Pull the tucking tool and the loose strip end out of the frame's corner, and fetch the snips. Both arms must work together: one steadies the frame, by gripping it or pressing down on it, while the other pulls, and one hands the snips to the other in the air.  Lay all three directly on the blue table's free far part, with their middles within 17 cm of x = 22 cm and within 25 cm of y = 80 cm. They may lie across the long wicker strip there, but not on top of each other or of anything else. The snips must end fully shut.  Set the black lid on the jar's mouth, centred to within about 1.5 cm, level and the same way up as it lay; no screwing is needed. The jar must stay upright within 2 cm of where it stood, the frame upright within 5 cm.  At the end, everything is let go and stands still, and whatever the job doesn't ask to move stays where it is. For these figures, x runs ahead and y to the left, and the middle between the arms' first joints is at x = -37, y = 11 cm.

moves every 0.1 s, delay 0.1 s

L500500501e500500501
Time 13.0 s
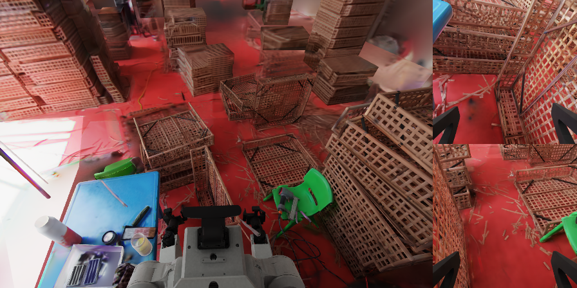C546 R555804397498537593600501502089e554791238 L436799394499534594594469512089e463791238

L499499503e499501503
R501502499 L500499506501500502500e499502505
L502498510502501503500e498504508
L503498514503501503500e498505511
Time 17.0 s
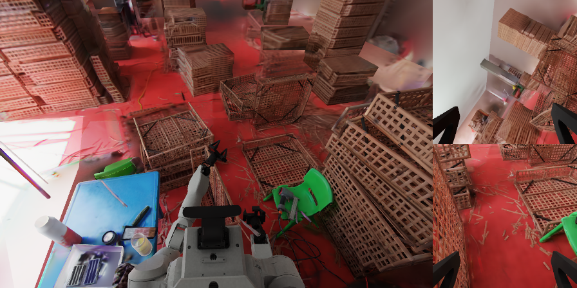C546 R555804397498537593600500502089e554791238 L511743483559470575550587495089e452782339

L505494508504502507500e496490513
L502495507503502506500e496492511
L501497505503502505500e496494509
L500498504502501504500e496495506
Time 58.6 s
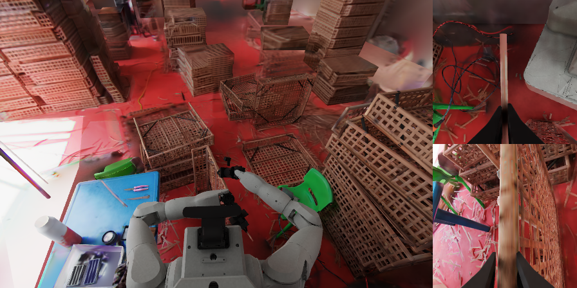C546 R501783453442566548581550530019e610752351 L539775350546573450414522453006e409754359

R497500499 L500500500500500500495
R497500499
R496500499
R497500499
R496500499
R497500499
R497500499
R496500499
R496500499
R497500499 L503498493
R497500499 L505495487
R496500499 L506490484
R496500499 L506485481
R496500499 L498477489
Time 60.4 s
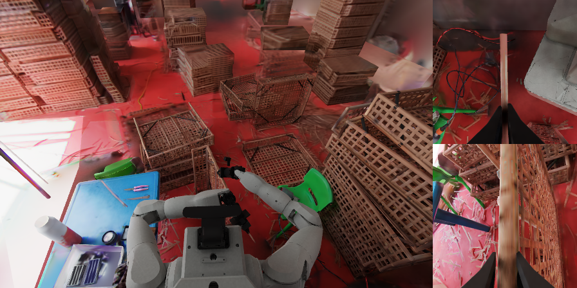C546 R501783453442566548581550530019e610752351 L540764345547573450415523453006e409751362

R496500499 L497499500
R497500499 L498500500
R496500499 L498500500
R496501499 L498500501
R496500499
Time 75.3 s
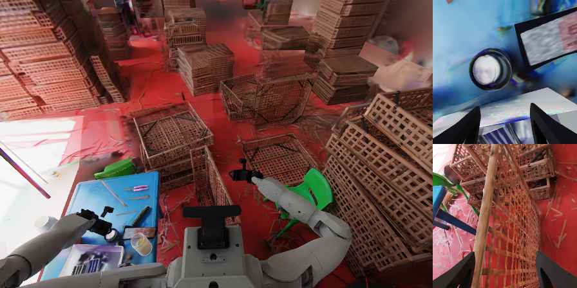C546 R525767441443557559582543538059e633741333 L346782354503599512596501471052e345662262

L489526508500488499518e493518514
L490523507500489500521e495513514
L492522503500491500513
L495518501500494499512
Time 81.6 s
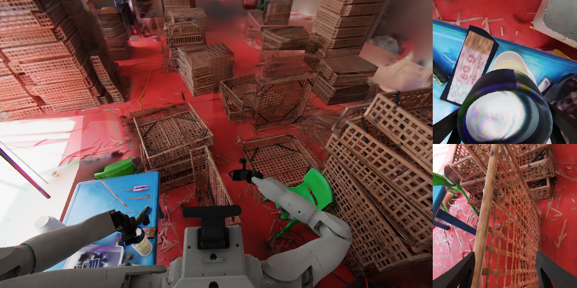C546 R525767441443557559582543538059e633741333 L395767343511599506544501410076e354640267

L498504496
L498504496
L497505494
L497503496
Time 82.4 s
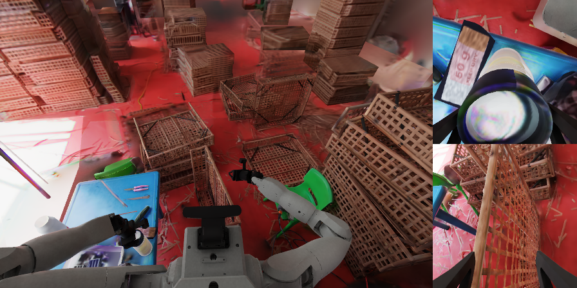C546 R525767441443557559582543538059e633741333 L394770340512599506544501410076e353641267

L500507499
L500506499
L500500500
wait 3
L500501500500500500515
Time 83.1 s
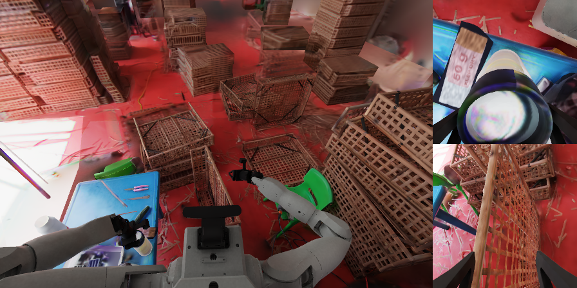C546 R525767441443557559582543538059e633741333 L395772340512599506543500410076e353642268

L500501500500500500515
L500501500500500500514
hold
hold
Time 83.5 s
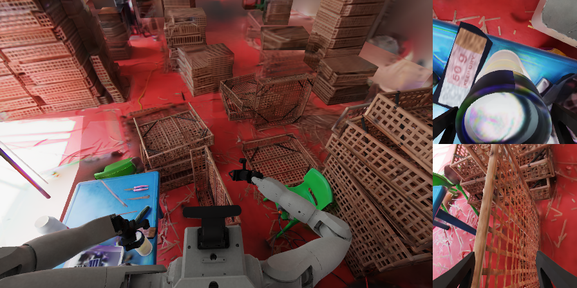C546 R525767441443557559582543538059e633741333 L395772340512599506543500410089e353642268

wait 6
L499490500
L499481500
L498470501
L497462504
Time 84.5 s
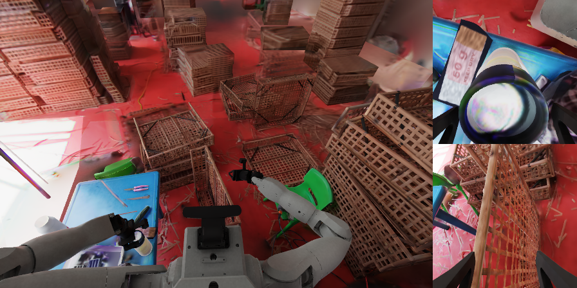C546 R525767441443557559582543538059e633741333 L394768340512599505544499410089e354639266

L492463515
L485467525
L484475528
L484481524e498502501
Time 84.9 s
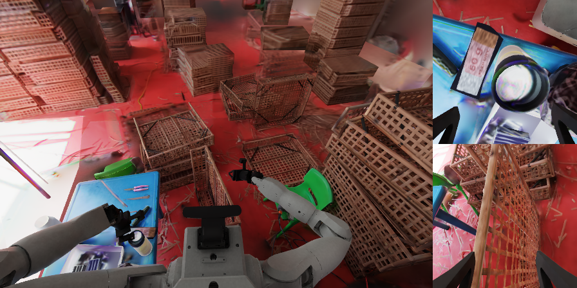C546 R525767441443557559582543538059e633741333 L390755346512599506543500410089e359632262

L491487516e497504500
L495491512
L499495505
L500498502
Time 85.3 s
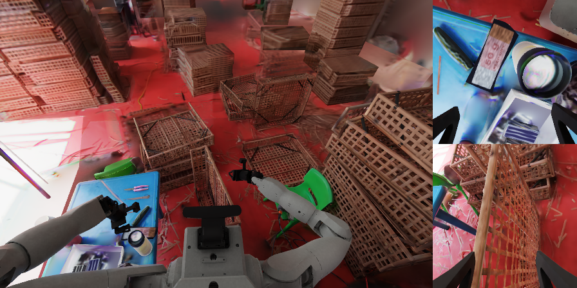C546 R525767441443557559582543538059e633741333 L386750352511599506544501410089e359633263

hold
hold
hold
hold
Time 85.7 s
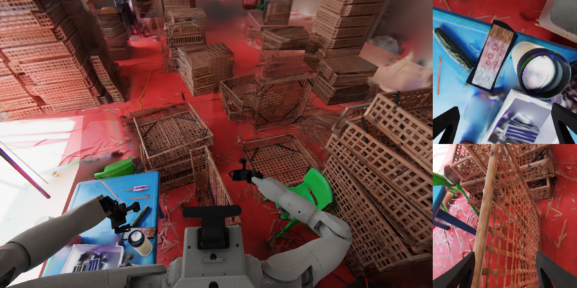C546 R525767441443557559582543538059e633741333 L386750352511599506544501410089e359633263

hold
hold
hold
hold
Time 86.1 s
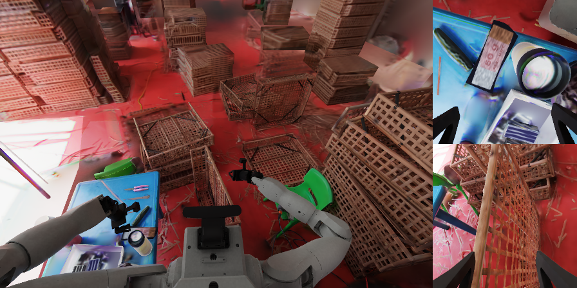C546 R525767441443557559582543538059e633741333 L386750352512599506544500410089e359633263

hold
hold
hold
hold
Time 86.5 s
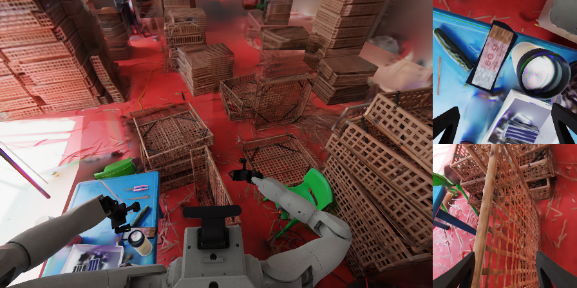C546 R525767441443557559582543538059e633741333 L386750352512599506544500410089e359633263

done
